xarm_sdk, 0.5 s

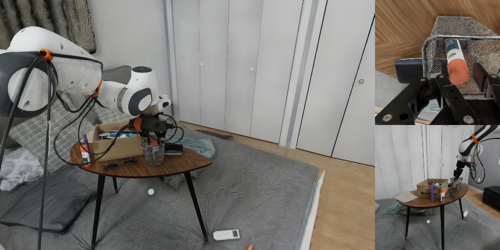R 660 28 104, 26 11 -96, -35 94 1, 40. Camera -67 -478 567, 83 39 -41, 42 -91 -2
arm.set_servo_cartesian([660.1, 28.3, 104.4, 179.4, 16.6, -159.8])
arm.set_gripper_position(381)

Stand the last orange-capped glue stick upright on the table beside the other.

arm.set_servo_cartesian([669.6, 31.9, 87.4, 179.4, 16.8, -159.7])
arm.set_gripper_position(376)
